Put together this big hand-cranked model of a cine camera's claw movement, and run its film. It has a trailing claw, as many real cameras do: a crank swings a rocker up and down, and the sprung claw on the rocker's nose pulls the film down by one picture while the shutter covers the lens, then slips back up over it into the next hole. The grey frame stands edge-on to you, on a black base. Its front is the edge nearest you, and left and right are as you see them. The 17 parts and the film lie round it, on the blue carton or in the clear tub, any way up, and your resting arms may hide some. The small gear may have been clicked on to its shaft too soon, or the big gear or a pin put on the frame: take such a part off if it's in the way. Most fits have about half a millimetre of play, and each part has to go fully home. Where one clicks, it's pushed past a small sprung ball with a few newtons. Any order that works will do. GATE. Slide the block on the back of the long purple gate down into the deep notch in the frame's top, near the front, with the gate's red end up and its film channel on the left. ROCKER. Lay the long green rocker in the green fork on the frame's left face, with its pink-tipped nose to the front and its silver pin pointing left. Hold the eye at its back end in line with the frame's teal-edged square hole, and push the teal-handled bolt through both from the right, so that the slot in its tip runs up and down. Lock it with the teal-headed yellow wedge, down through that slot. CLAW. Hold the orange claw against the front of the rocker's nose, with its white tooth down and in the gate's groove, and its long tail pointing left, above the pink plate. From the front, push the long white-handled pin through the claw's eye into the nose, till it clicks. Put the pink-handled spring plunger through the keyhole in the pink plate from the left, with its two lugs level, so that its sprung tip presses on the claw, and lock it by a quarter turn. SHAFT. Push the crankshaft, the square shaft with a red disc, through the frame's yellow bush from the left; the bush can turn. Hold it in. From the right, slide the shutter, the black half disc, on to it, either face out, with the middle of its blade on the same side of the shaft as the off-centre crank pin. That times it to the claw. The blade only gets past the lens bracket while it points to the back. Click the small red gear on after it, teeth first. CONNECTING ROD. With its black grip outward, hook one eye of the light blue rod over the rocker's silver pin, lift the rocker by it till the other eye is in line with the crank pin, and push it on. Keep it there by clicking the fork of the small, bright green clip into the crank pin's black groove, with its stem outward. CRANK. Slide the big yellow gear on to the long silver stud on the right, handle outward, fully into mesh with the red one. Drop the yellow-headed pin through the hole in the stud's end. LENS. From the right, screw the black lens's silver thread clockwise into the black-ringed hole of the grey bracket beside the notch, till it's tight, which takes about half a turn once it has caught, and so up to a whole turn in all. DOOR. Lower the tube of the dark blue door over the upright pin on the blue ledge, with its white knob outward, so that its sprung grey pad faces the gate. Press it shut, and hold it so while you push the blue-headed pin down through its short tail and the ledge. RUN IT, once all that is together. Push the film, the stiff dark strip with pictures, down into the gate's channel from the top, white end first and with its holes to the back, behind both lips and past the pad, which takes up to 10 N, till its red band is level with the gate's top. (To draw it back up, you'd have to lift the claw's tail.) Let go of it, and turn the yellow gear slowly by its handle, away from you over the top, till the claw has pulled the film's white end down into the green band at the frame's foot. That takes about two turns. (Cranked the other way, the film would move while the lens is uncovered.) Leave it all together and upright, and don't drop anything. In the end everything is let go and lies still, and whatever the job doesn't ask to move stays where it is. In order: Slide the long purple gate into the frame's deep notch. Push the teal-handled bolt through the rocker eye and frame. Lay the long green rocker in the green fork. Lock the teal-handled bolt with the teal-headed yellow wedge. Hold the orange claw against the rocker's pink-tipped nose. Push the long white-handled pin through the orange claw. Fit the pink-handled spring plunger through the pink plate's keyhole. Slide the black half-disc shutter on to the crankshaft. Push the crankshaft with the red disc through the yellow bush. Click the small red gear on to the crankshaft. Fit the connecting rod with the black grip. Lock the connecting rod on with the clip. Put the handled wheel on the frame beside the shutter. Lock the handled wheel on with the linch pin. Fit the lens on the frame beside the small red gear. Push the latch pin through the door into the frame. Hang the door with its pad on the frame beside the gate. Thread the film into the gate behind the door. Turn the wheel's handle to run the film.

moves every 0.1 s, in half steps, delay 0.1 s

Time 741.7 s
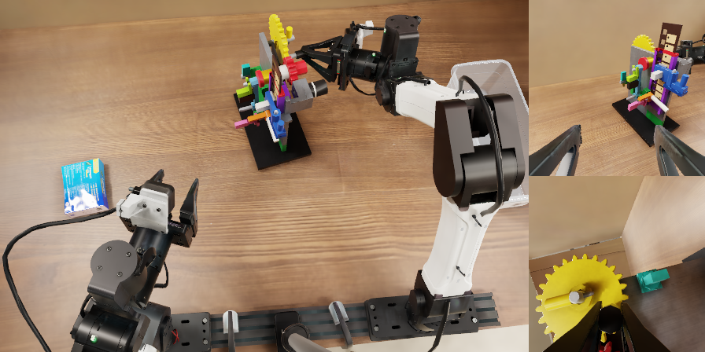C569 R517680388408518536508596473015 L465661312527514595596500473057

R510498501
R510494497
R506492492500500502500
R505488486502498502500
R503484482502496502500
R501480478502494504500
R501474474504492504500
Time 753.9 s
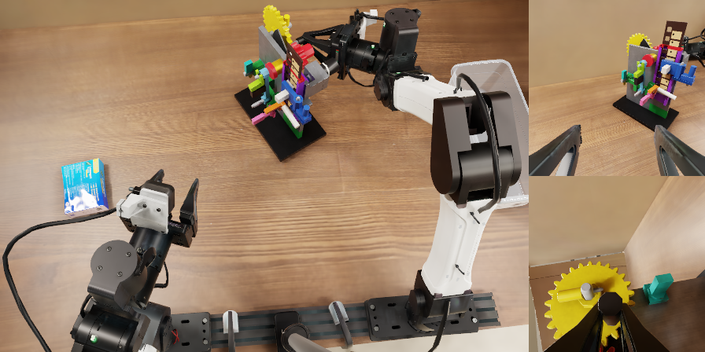C569 R518678394412517545509598481015 L465661312527514595596500473057

R493512446482478509500
R490514453482480509500
R486516459482480509500
R484518467482480509500
R481520473482482509500
R481522481482482509500
R485520481482486507500
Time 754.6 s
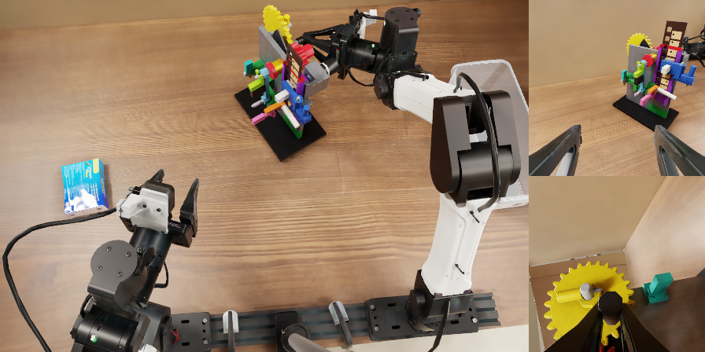C569 R517678394411516543508598479015 L465661312527514595596500473057

R485518477484486507500
R485518473484488505500
R486520469484486507500
R484518463484484507500
R488518457484484507500
R493518452484482507500
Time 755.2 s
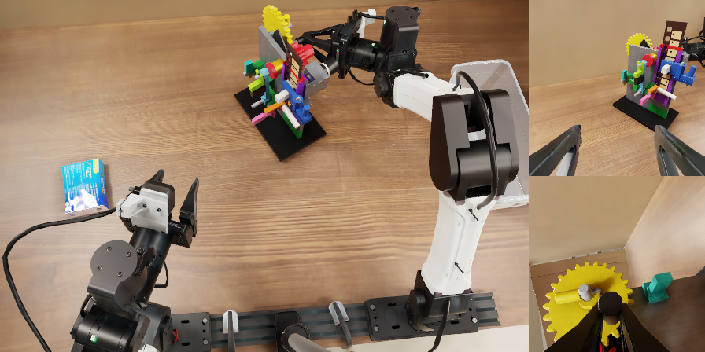C569 R517678394410516541508597479015 L465661312527514595596500473057

R497518452484484507500
R499518452484488507500
R501516448484488505500
R501516446482490505500
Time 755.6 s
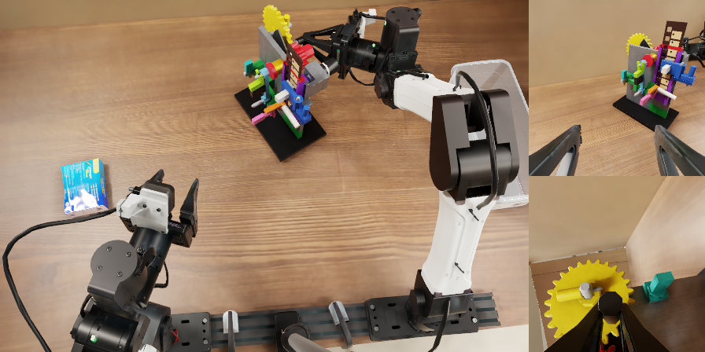C569 R518678394410515542508598481015 L465661312527514595596500473057

R499514440482486505500
R498510432480482507500
R498510432480480509500
R494504428482476509500
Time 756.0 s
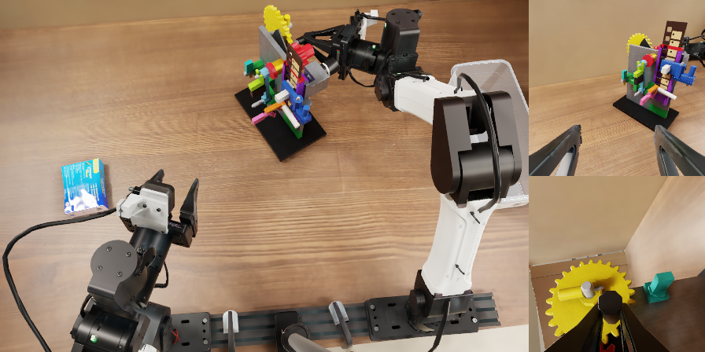C569 R518677394412516545508598481015 L465661312527514595596500473057

R492502421481472511500
R488496415483468511500
R487496413483466513500
R479490413485462513500
